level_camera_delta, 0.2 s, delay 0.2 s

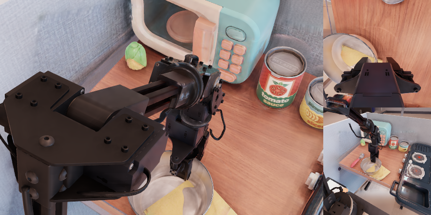R 37 571 320, -8 99 -14, 49 16 86, 37. Camera 613, 0 81 59, 100 0 0

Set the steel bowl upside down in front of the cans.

R499506498500501501463
